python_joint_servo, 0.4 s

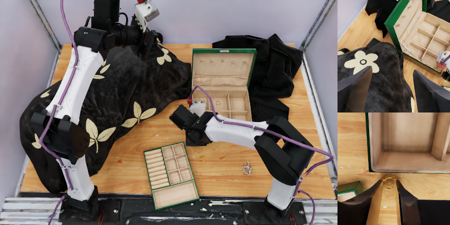R joints 50 103 63 -32 21 46, 253 -56 22, 45 -2 -89, 2 -100 3, 21. L joints -16 108 120 -45 43 24, 445 73 330, 40 -81 -42, -89 -45 1, 61. Camera -147 11 952, 49 3 -87, 1 -100 -3
right.servo_j([0.880, 1.802, 1.096, -0.564, 0.368, 0.803])
right.gripper.move(0.021)
left.servo_j([-0.279, 1.884, 2.088, -0.791, 0.745, 0.420])
left.gripper.move(0.061)

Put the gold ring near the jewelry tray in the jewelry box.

right.servo_j([0.800, 1.640, 1.343, -0.911, 0.385, 0.753])
right.gripper.move(0.015)
left.gripper.move(0.060)
